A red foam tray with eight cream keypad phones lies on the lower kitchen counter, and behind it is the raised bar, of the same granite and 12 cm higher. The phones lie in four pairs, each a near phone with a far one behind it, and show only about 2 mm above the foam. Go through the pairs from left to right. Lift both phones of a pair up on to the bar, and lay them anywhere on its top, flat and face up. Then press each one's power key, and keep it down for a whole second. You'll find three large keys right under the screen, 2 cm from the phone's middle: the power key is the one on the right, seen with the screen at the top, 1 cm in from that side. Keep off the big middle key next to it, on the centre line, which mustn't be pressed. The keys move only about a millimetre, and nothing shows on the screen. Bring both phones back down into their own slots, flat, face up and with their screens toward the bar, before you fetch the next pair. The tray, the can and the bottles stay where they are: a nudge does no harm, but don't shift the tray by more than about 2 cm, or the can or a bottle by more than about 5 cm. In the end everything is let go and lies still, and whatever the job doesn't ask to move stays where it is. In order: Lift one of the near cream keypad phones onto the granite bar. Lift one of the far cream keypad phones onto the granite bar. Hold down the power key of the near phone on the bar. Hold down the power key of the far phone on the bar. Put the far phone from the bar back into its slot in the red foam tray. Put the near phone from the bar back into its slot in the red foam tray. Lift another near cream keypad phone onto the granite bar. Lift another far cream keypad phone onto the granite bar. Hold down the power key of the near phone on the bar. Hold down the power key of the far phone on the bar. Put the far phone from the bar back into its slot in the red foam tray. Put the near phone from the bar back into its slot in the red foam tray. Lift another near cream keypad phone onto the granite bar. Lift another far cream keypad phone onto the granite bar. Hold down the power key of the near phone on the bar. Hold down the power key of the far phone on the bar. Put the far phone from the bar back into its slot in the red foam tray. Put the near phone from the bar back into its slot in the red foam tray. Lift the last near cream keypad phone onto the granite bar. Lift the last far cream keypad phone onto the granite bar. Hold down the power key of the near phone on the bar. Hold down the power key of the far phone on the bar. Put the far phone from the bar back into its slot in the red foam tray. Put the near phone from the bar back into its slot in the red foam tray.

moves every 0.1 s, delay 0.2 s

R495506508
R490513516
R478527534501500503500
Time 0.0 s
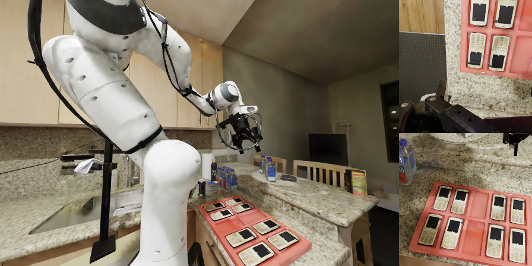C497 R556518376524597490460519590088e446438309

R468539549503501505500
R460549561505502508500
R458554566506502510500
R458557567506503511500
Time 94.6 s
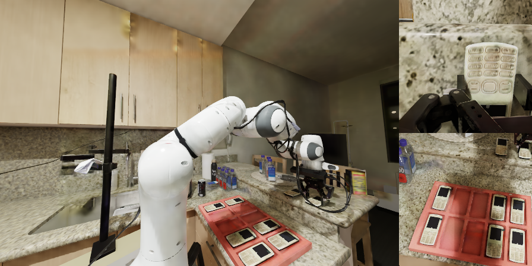C497 R650585401500600501459499591055e546484352

R499499500500500500485
R499489500
R499479500
R481469506
R462462512
R437469519
R419479522
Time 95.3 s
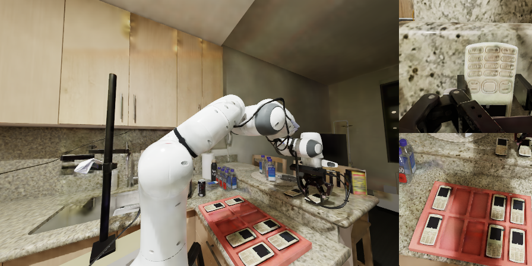C497 R649580403500600501459499591055e545481352

R409489523499500498490
R405496521
R404499517500501497490
R405498515500501497490
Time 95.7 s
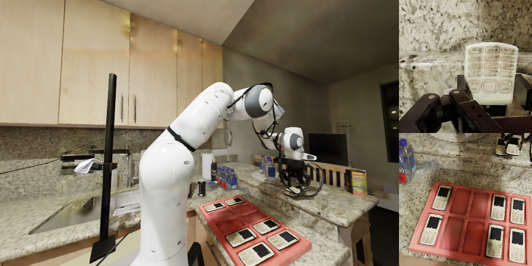C497 R630574413498600502458498591055e535466353

R408499514500501497490
R410500514501501496490
R414506515501502496490
R416513516501502496490
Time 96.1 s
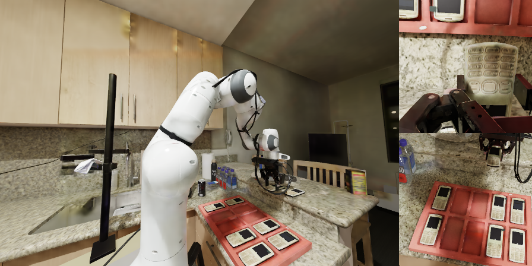C497 R602575421498600501458499591055e523454354

R422525516501502496490
R427534516502501496490
R442543513502501497490
R455549510502501497490
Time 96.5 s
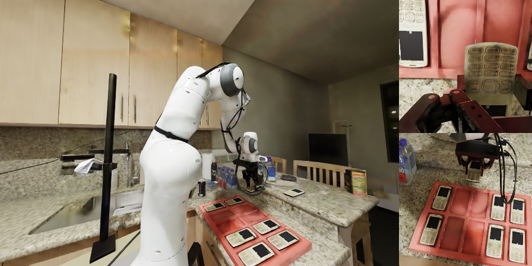C497 R577580429500600500459500591055e513448355

R475547506502502497490
R490546505502502497490
R501540503502502498490
R507534503502501498490
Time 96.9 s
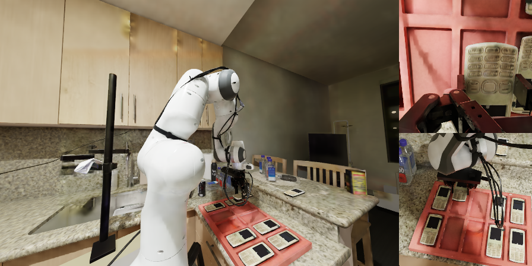C497 R561593431501600500459500591055e512449360

R509527504502501498490
R509521505502501498490
R509516507502501498490
R509514508502500498490
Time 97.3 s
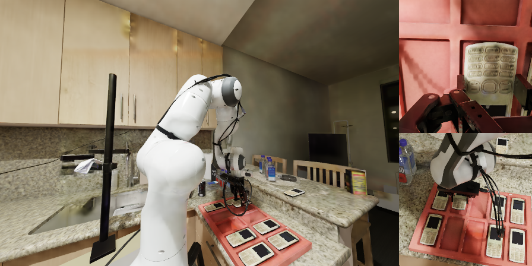C497 R559602430501600500460500592055e515453363

R510511508502500497490
R510510508502500497490
R510508507502501498490
R509507507
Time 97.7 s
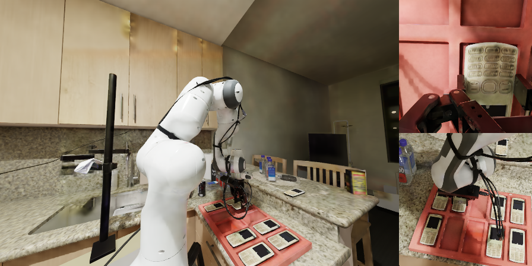C497 R559605430501600501460500592055e516455365

R510505507
R510505507
R510504507
R509504506
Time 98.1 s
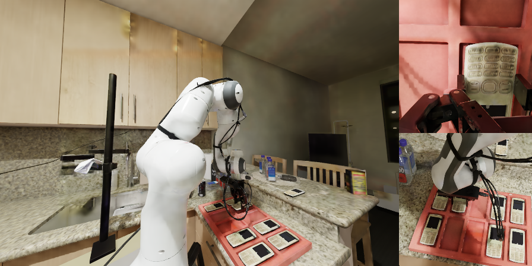C497 R559606431501600501460500592055e516456365

R508504505
R504504504
R502502503
hold
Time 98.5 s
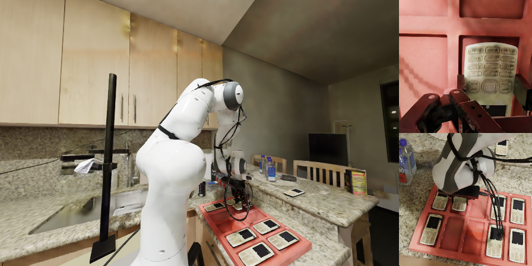C497 R561607432502600502460499592055e517457366

hold
hold
hold
hold
